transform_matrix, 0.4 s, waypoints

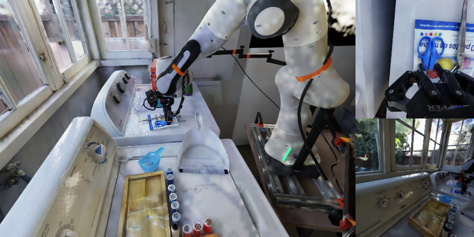R 558 -113 20, 0 0 -100, 43 -90 0, 37. Camera 385 679 558, 12 -83 -54, -99 -15 0
matrix: 0.903 0.429 -0.001 0.558 0.429 -0.903 -0.005 -0.113 -0.003 0.004 -1.000 0.020; gripper: 0.037

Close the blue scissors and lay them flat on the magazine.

matrix: 0.903 0.430 0.000 0.557 0.430 -0.903 -0.005 -0.112 -0.002 0.005 -1.000 0.054; gripper: 0.042
